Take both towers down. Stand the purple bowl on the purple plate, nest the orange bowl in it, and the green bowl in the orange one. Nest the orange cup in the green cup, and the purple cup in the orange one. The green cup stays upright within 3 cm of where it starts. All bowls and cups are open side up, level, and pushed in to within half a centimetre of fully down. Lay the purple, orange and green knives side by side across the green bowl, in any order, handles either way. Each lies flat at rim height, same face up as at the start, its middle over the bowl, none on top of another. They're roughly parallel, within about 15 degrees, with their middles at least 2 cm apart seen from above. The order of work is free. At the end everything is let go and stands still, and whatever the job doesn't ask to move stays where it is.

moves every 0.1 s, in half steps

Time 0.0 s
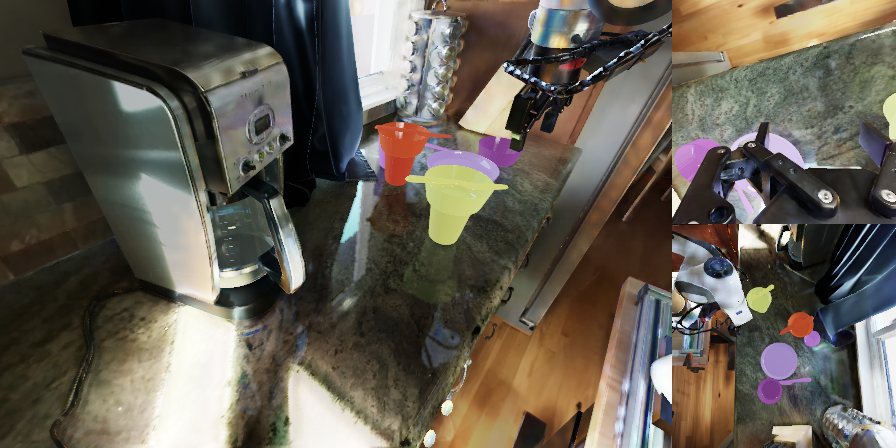C538 R592564392515598510418518445087e646458293

R511508526500488500460
R524516553502476498460
R524516555502476500460
R531522571504472498460
R535524583504466498460
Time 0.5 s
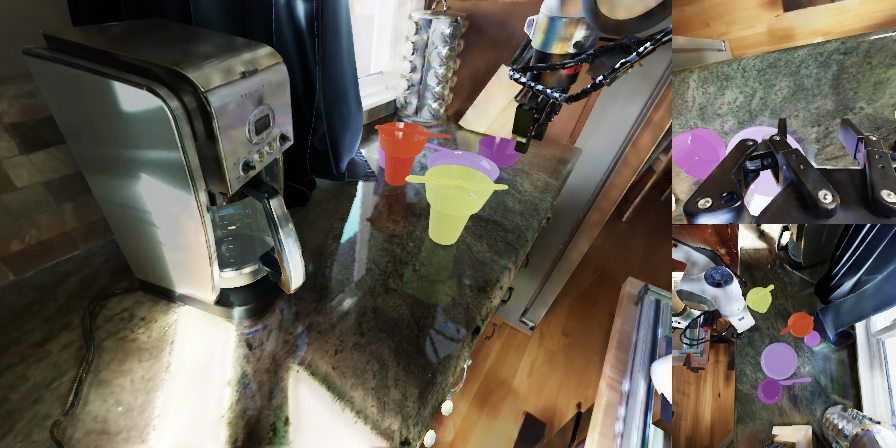C538 R595567398513598512425518436050e645457296

R529516571504472498468
R533518579504470498477
R533518589504466496487
R529512575504470496500
R533516583504468496500
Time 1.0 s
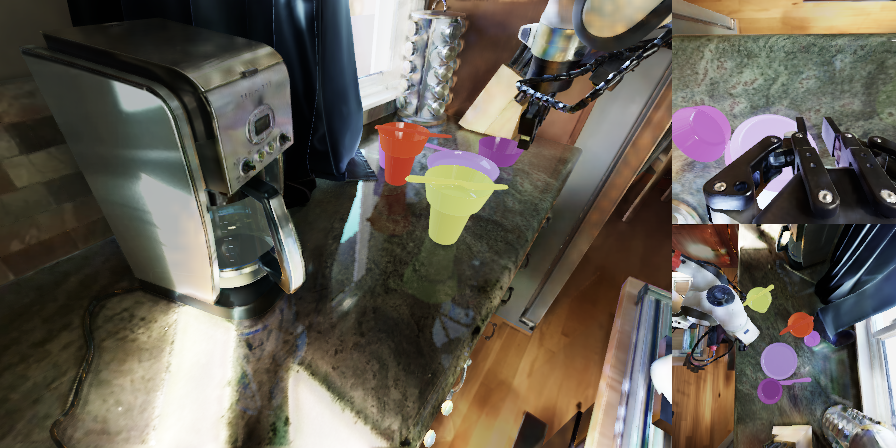C538 R600571409512598515438519424022e643457303

R535518589506464496500
R529514577504470498500
R533518583504468496500
R535520589506466496500
R529514575504472498500
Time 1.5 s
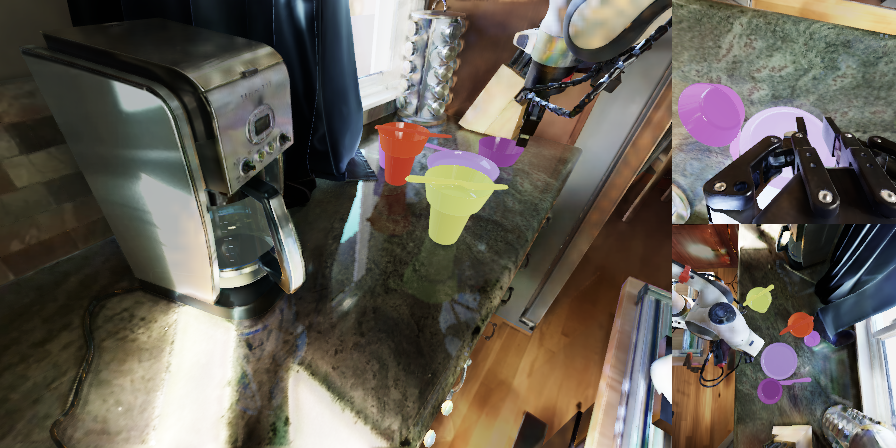C538 R605575421509598519453521414022e639457311

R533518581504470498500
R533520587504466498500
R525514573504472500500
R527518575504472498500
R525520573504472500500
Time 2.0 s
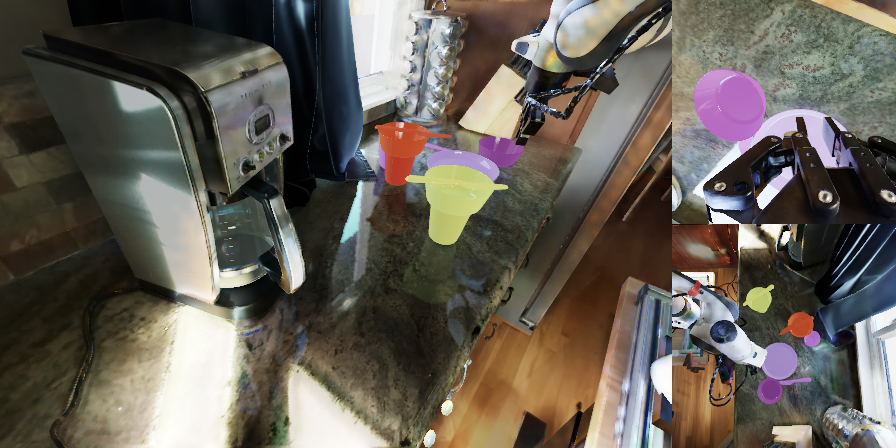C538 R610578432507597521469522408022e635458319

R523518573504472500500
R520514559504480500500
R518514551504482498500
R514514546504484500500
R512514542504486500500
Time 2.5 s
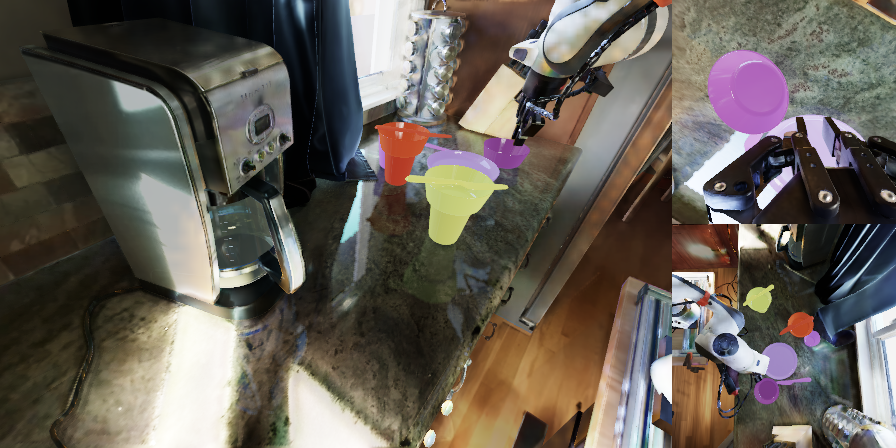C538 R613582439505597523480523405022e632460325

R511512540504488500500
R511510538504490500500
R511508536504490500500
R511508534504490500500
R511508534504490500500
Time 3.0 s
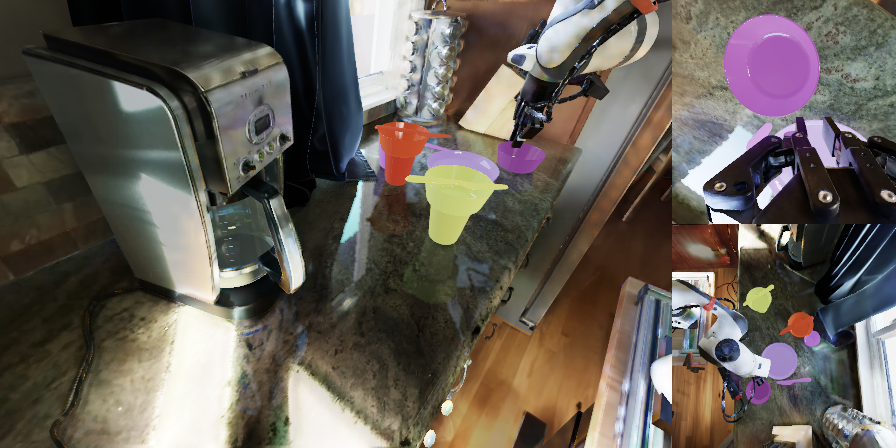C538 R614585443504597523485524404022e630461329

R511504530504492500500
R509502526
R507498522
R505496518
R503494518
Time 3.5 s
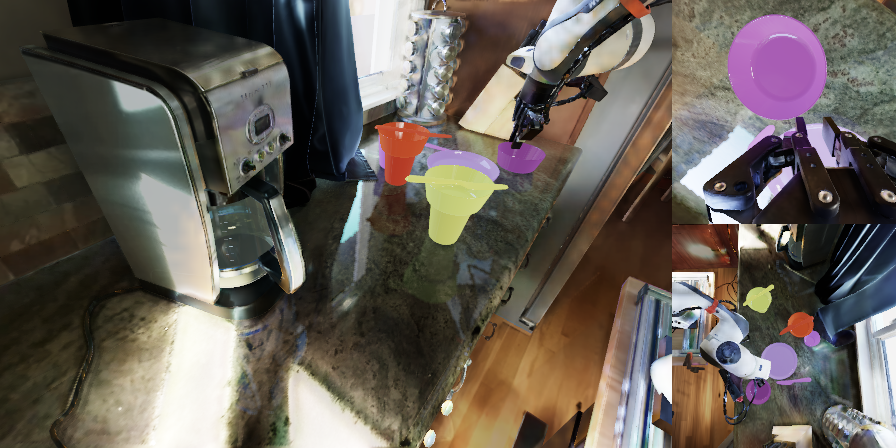C538 R615586444504597524487524404022e629462330

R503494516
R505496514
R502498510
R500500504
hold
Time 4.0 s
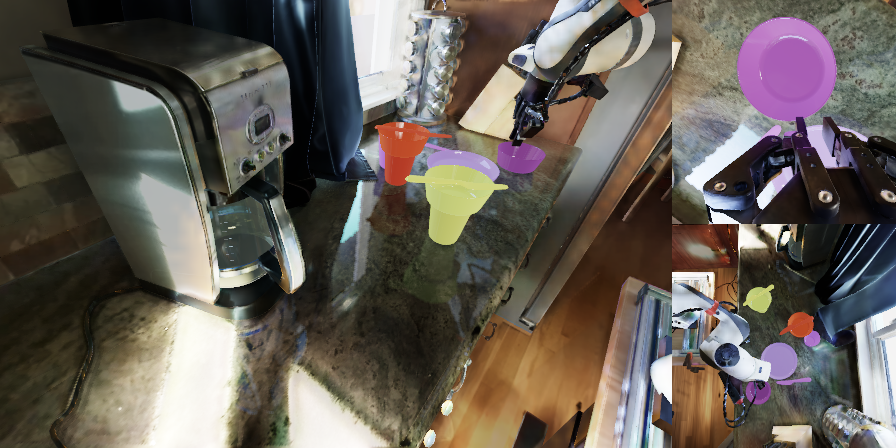C538 R616585446504597525488525404022e629462331

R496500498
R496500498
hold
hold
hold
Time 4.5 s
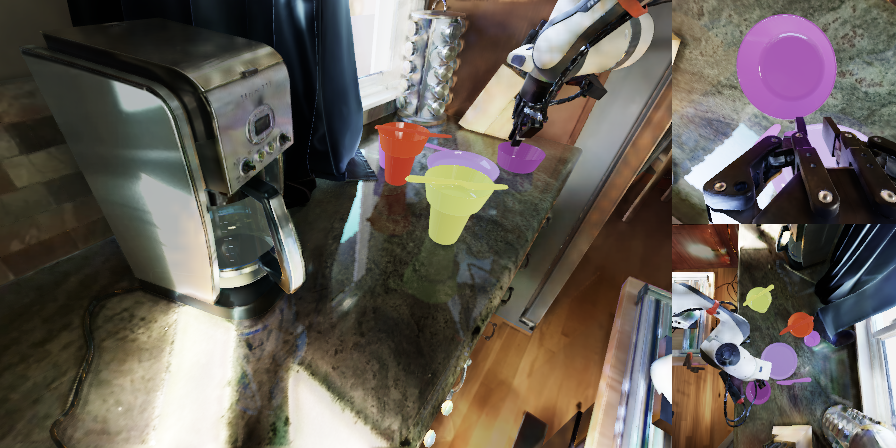C538 R616585446503597525488525404022e629462331

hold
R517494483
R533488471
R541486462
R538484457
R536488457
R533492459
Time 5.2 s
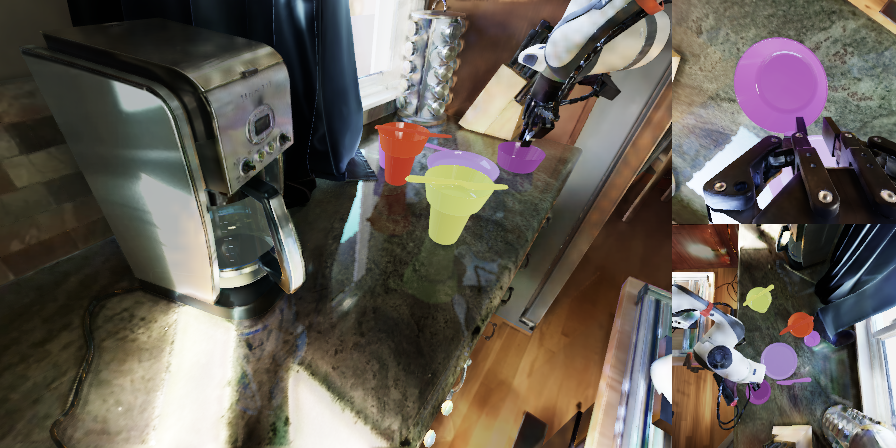C538 R621585443503597524487525404022e632461329

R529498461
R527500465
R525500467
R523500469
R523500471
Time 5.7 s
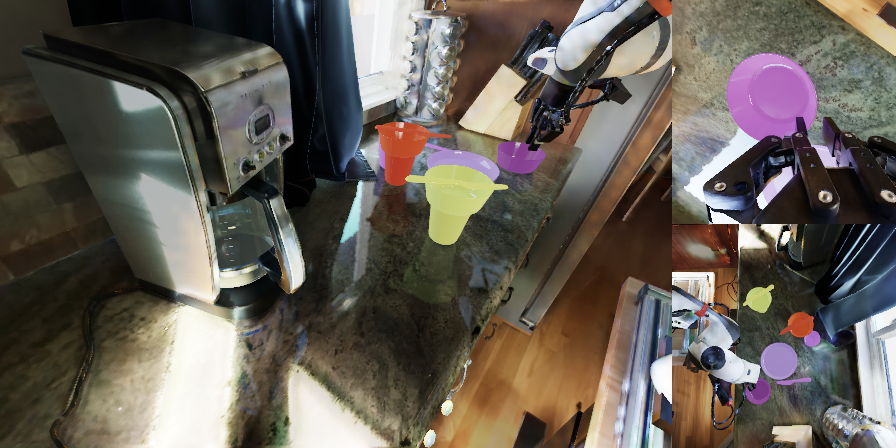C538 R625586440503597524487525404022e633460327

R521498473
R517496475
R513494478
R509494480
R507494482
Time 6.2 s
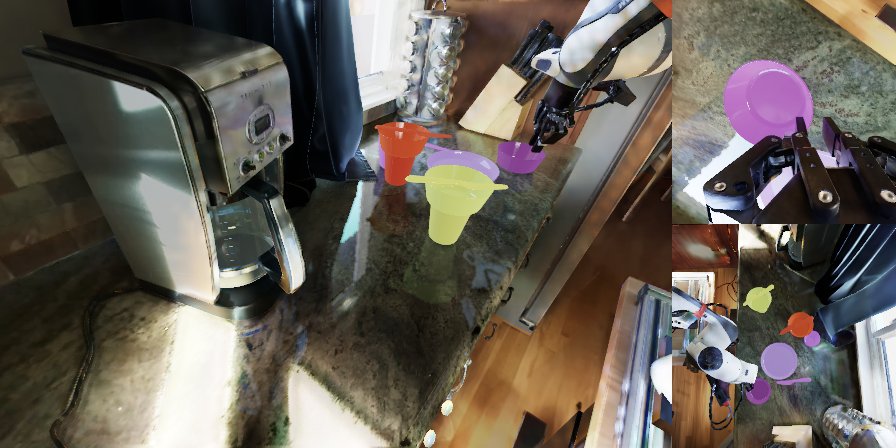C538 R626586439503597524487525404022e634460326

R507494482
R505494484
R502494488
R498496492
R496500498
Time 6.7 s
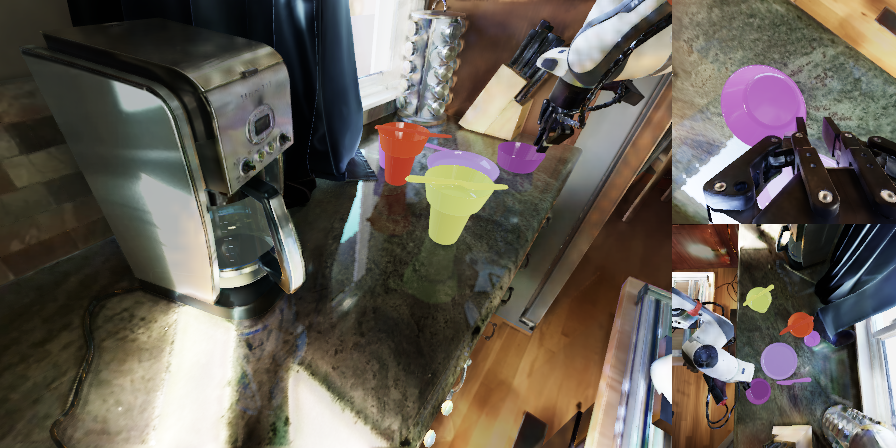C538 R627585437503597525489525404022e636459324

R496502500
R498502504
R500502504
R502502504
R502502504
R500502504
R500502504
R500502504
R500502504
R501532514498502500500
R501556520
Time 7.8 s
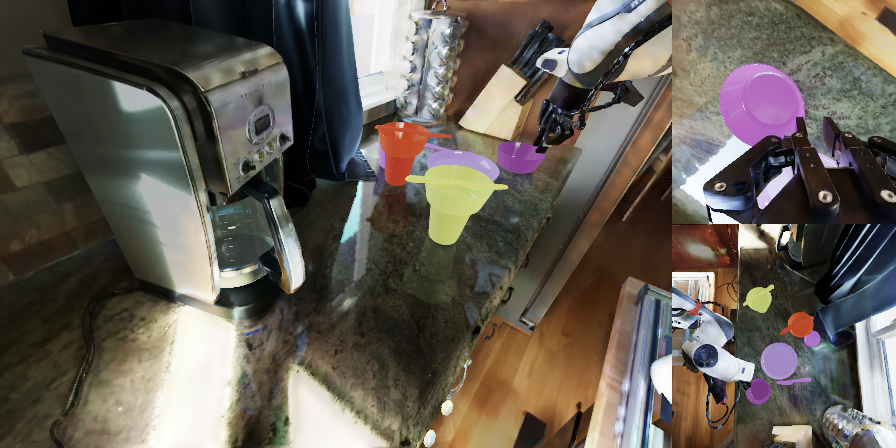C538 R627586437503597525488525404022e635459324

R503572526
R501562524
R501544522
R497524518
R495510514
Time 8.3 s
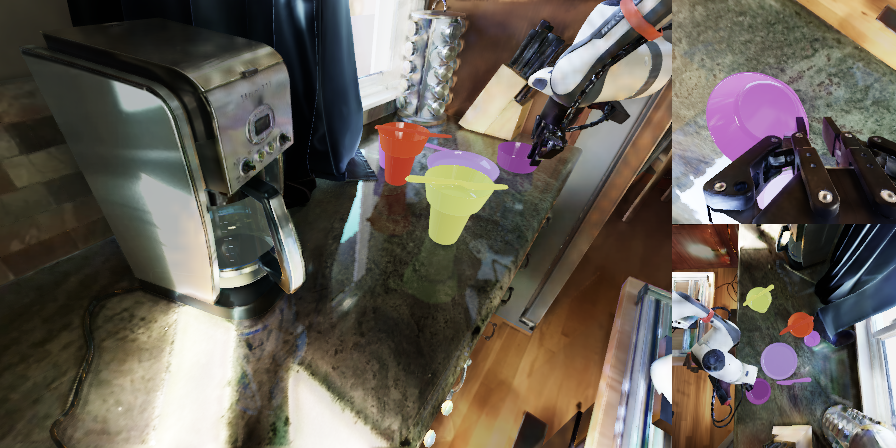C538 R628595439504597524486525404022e631462332

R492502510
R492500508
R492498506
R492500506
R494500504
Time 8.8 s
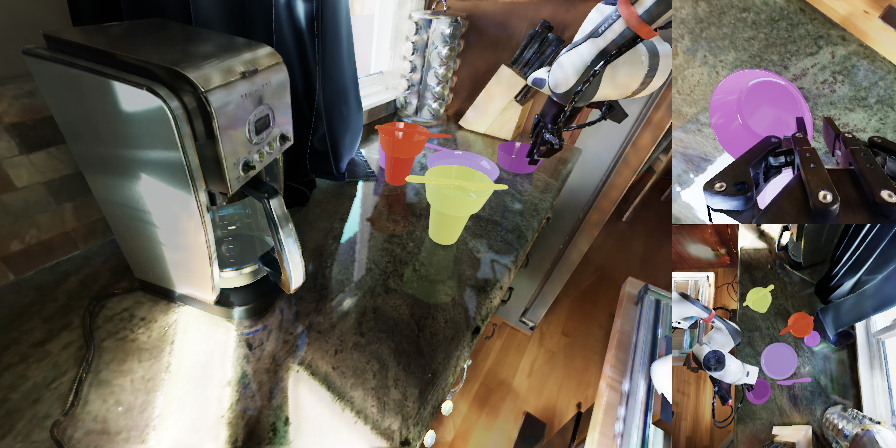C538 R627595440504597525487525404022e630462333

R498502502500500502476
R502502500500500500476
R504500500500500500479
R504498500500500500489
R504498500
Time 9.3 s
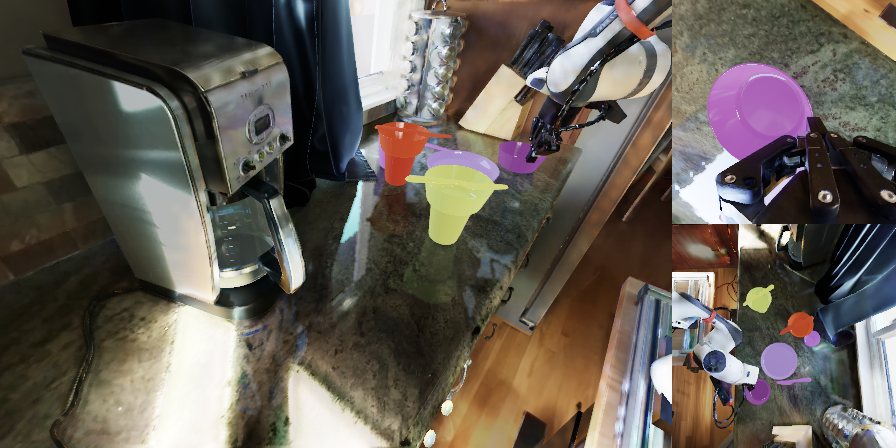C538 R627595440503597524488525404001e630462333

hold
hold
hold
R498486500
R498474500
R490456496
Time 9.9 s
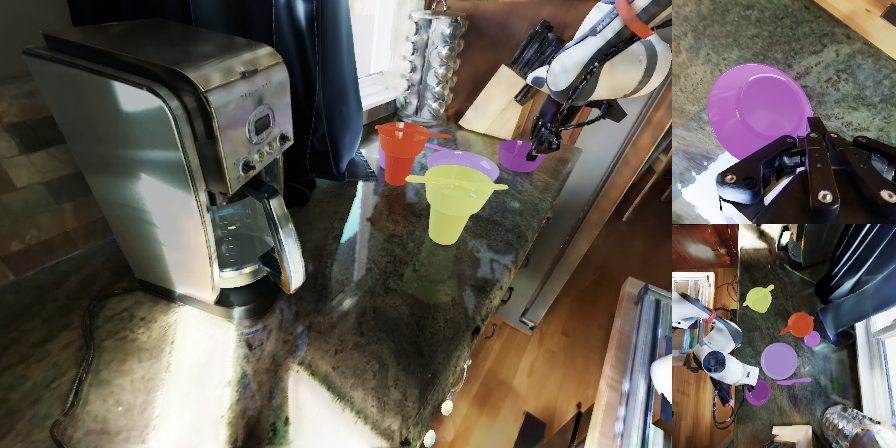C538 R627594441503597525488525404001e631462333

R480440489
R481446485
R485460483
R491476480
R495490482
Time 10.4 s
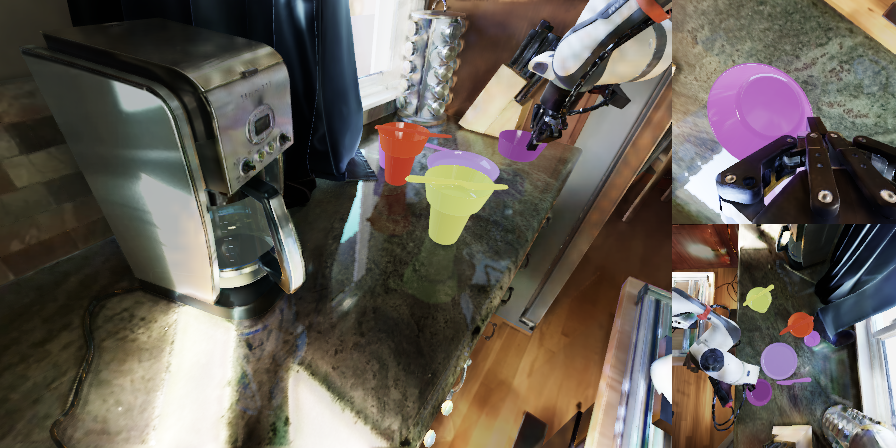C538 R625588442502597526489526404001e632461329

R495496482
R495496482
R495494484
R498494488
R502496490
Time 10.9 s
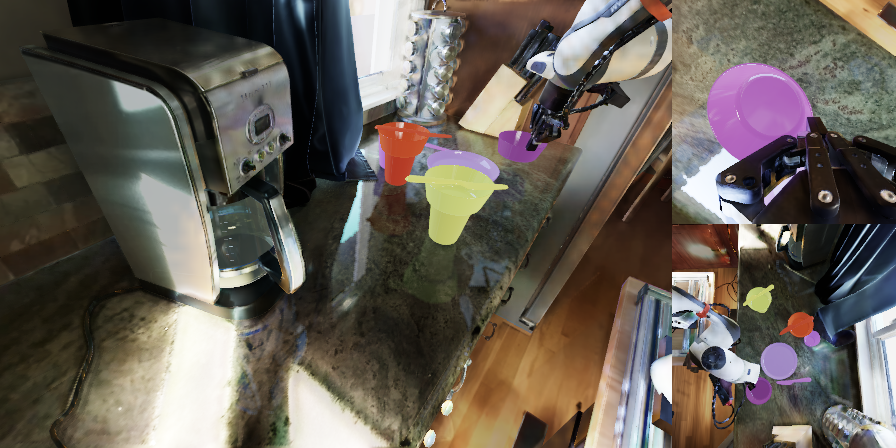C538 R624587440503597524488525404001e633460328

R504498494
R506500496
hold
hold
hold
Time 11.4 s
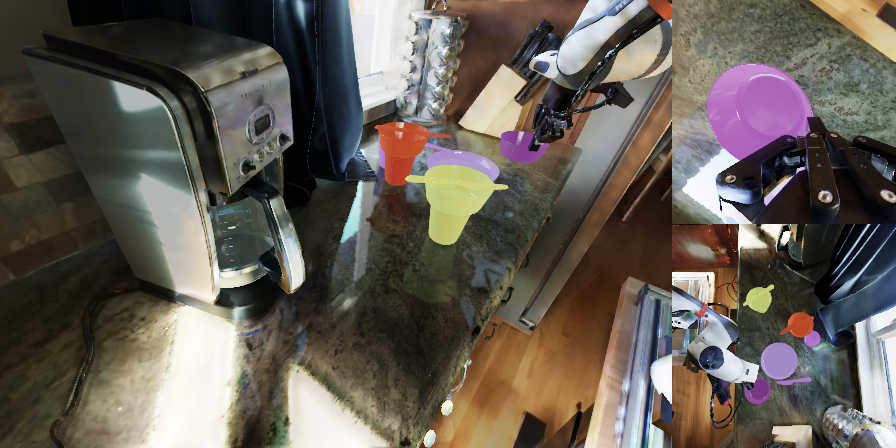C538 R625587439503597524487524404001e633460327

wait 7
R472498495
R442494488
R437492486
R423488481
R419486475
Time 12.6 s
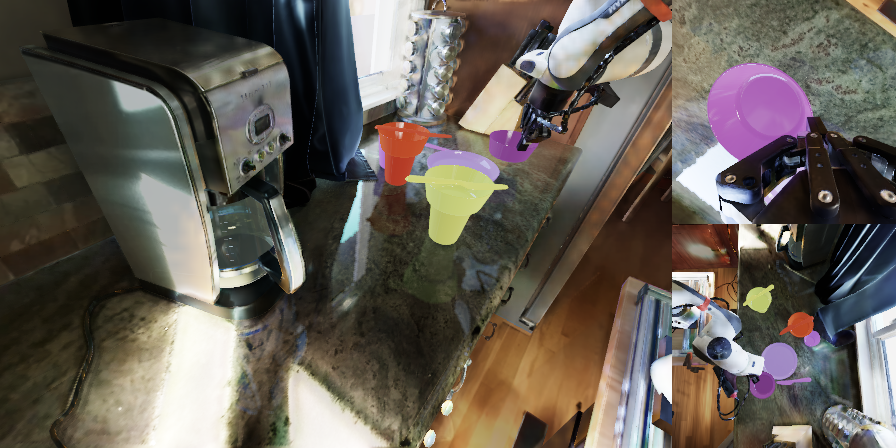C538 R616586438503597525488525404001e632460326

R435488476
R429486475
R423486473
R437488476
R429488477
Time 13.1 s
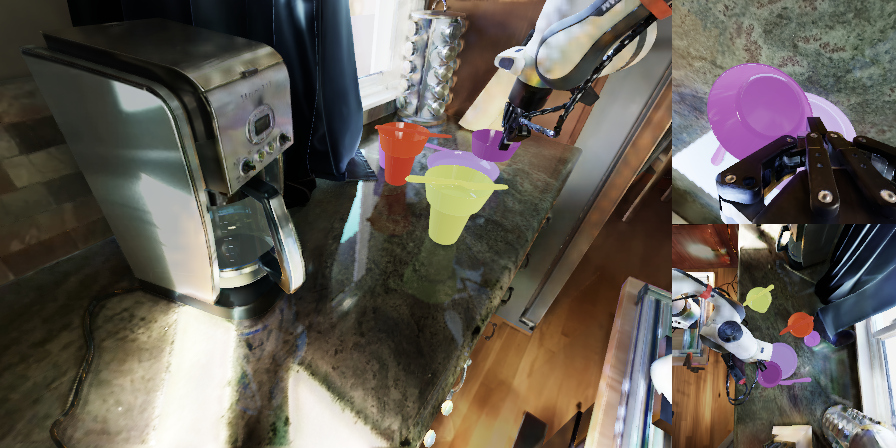C538 R602585434503597525489525404001e631460324

R423490477
R435492482
R433504482
R439514486
R444520488
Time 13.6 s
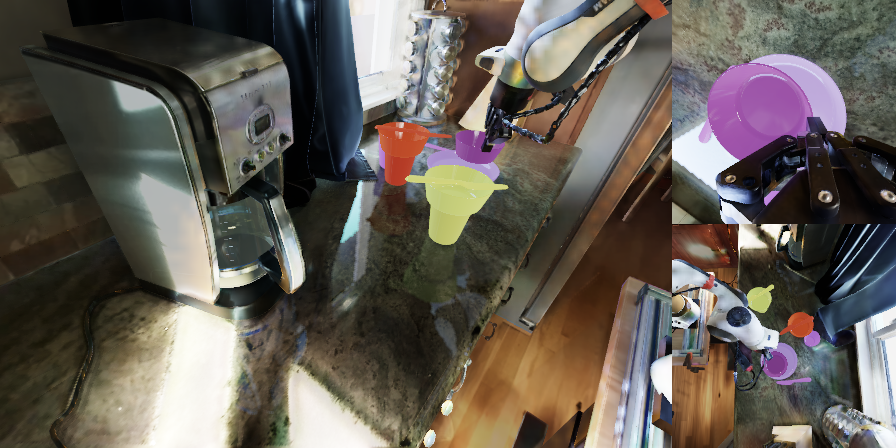C538 R590584430502597525488525404001e629459323

R458520494
R470530501
R480534507
R484536511
R482536513
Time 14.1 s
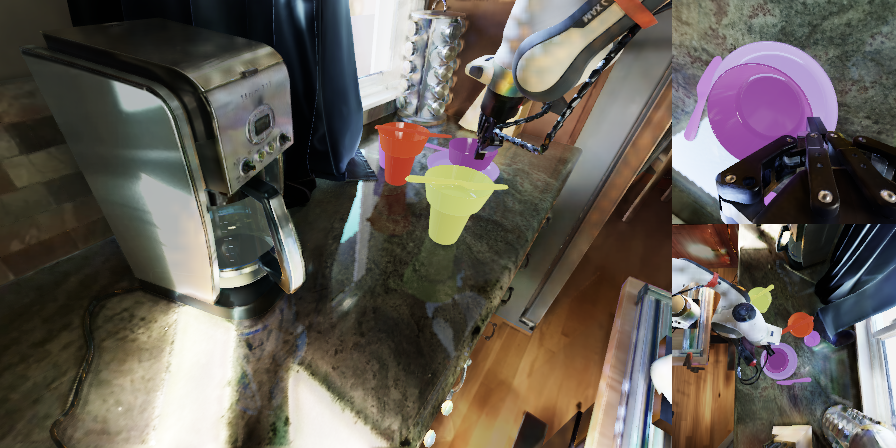C538 R587588428503597524488524404001e627460325

R480532513
R480530513
R480528513
R480528513
R480524513
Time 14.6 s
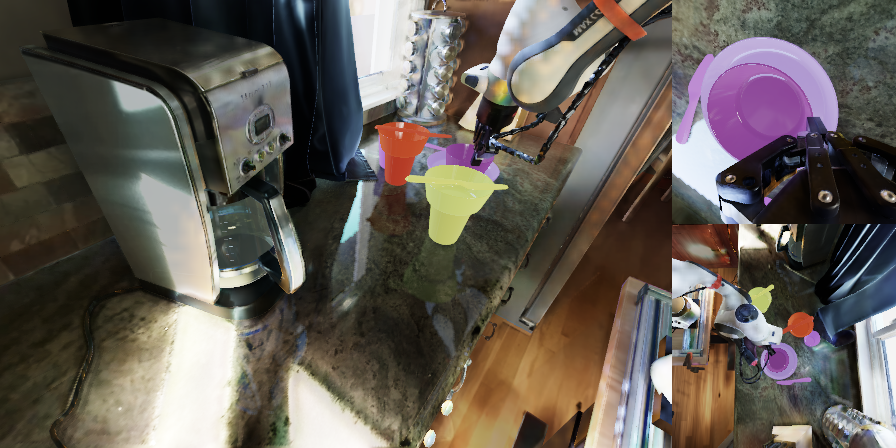C538 R586592428503597524488524404001e625461327

R482520513
R484514513
R486510513
R486508513
R486508513
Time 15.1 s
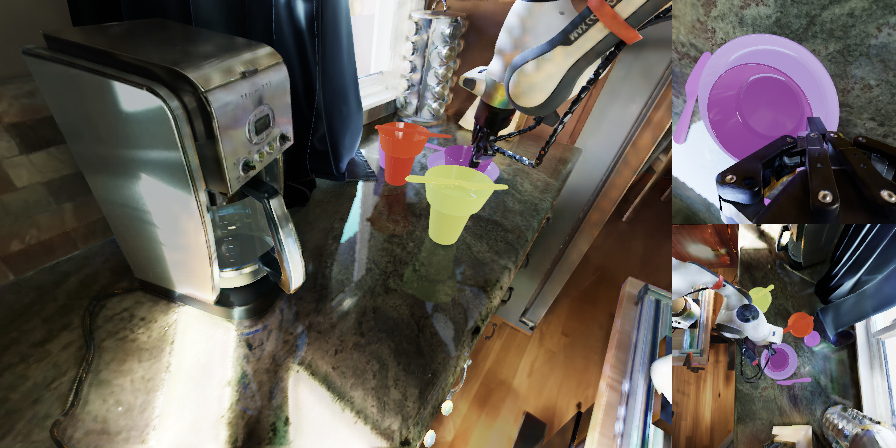C538 R585593428503597524488524404001e624462328

R488508510
R494508508
R498504506
R502502504
R504498502
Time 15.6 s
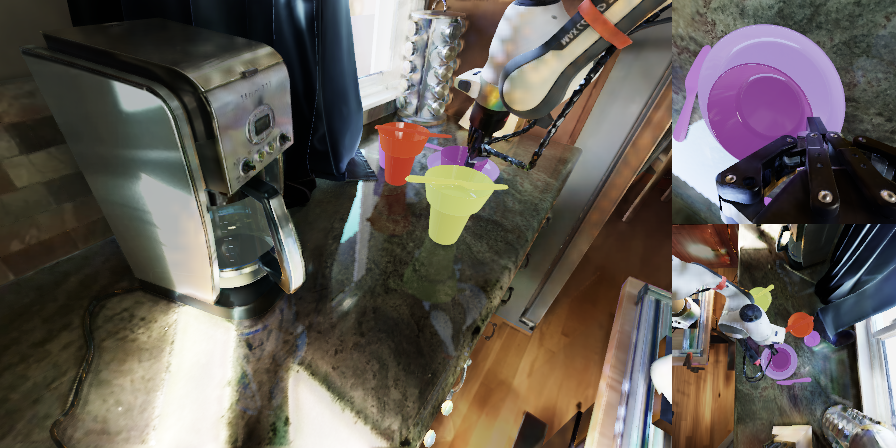C538 R583595429503597525487525404001e623462330

R504498500
hold
hold
hold
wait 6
R500498498500498500514
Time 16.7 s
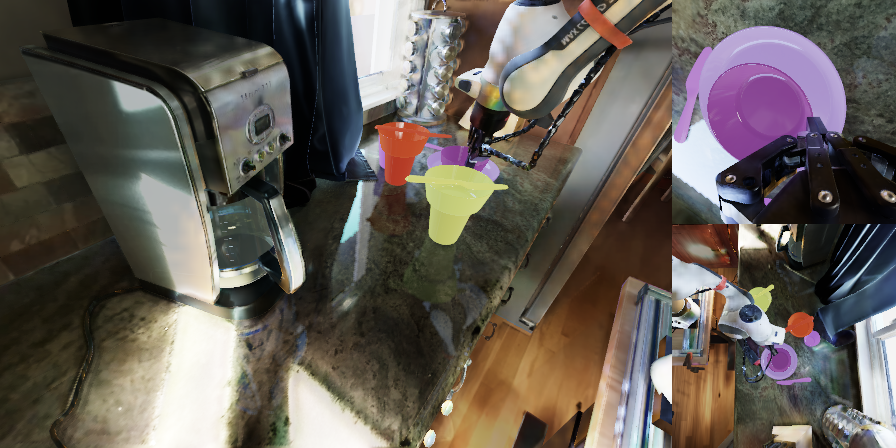C538 R584595429503597525487525404001e623462330

R500498498500498500513
R500496498500498500512
R502496498
R500466488498500500500
R499436480494502500500
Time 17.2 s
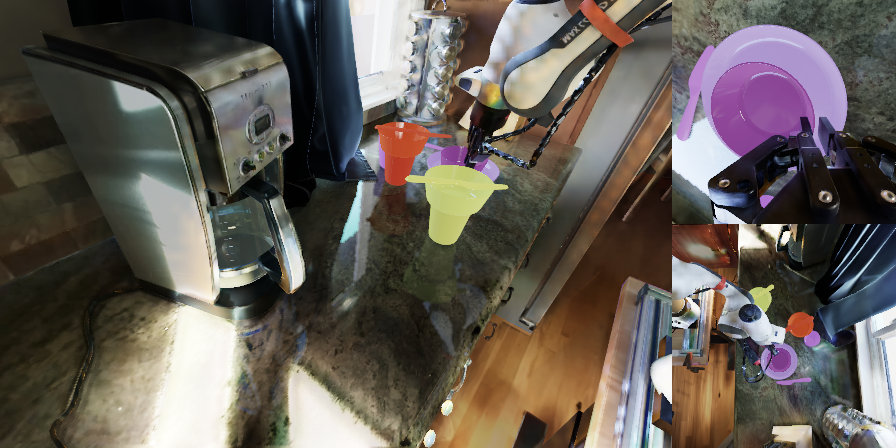C538 R583593430503597525487525404014e624462329

R489400470488506500523
R481374465484510503523
R453368468482512505521
R431374473480514505512
R415406483478512505500
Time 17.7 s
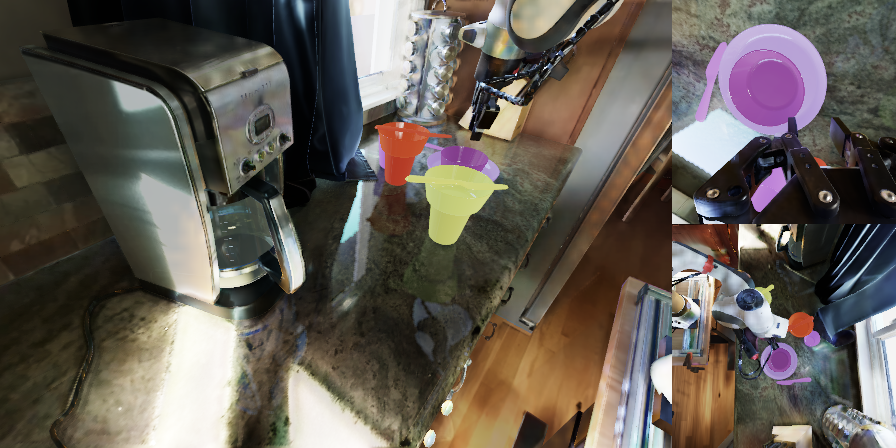C538 R578570426502598518482518403038e629459320

R406436493480512505500
R420470501482512503500
R416488509482512501500
R408496513482514501500
R418502515484512501500
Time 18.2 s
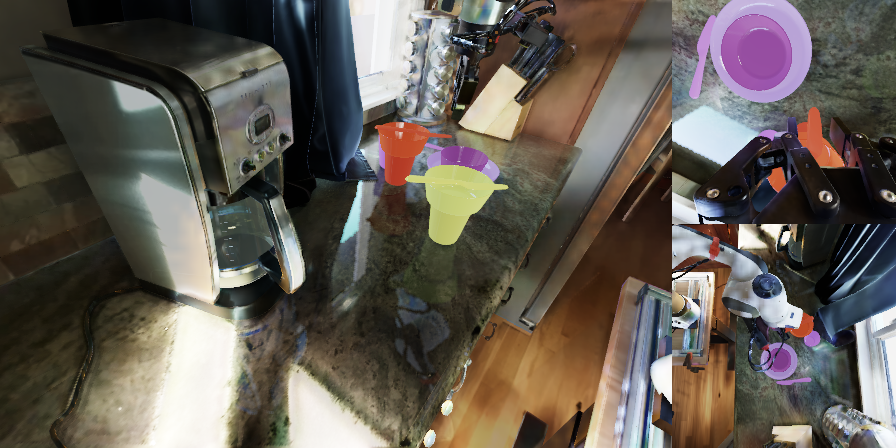C538 R565561426501599511477511403038e626460322

R414502515484512501500
R418502515484512501500
R420500513484512501500
R434502510486510501500
R442508508488508500500
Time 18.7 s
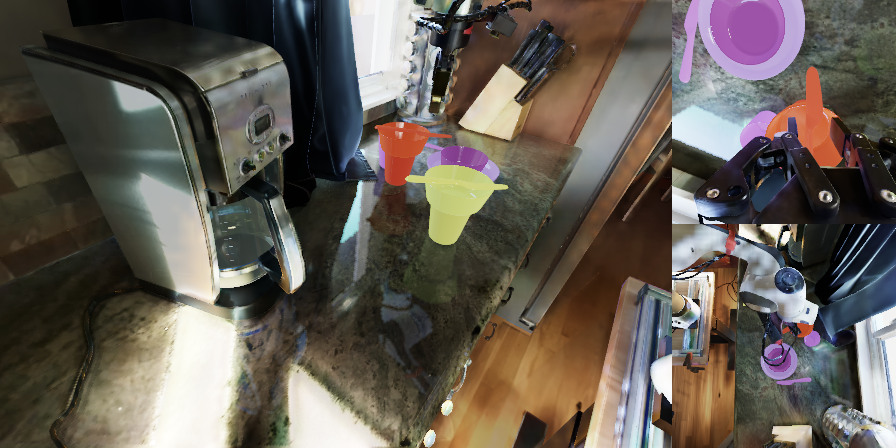C538 R554559428500600506473506404038e619463328

R448514506488508500500
R452518504488506500500
R454518502490506498500
R458516500490506498500
R458516498490506500500
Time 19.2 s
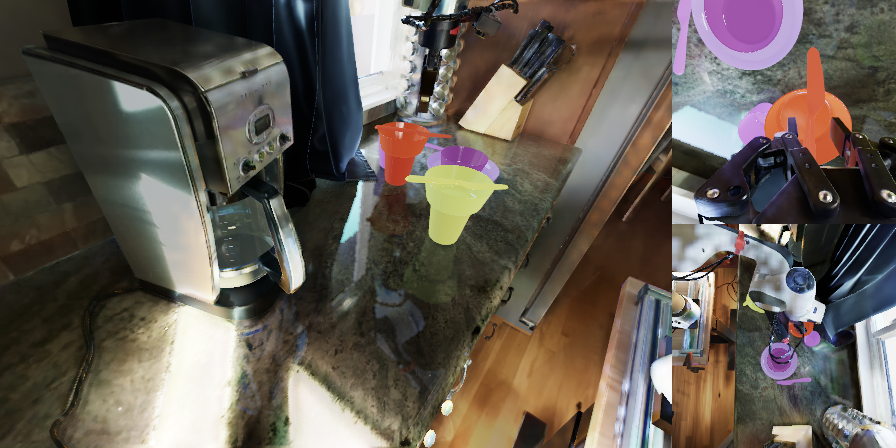C538 R549560430500600504471504404038e615465332

R460514497490506500500
R462514497490506500500
R466514495492506500500
R472514493492506500500
R476512491492504500500
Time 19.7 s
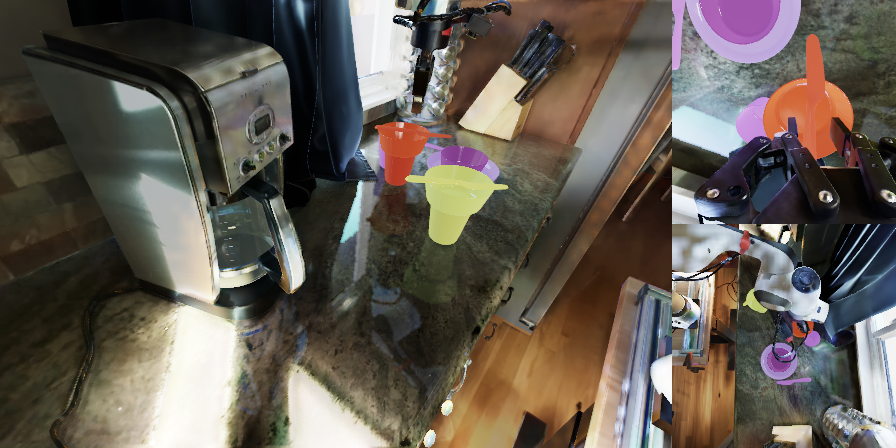C538 R546561431500600503470503405038e613466334

R480512491492504500500
R480510491492504498500
R482510491492504498500
R482510495494504498500
R488508498
